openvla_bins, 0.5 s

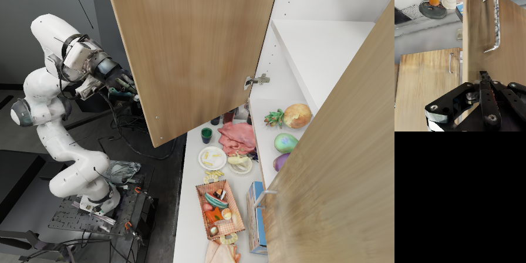R -155 -93 564, 79 61 11, 44 -67 60, 0. Camera 1057, 0 -65 -76

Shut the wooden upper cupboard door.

188 177 86 128 113 111 1
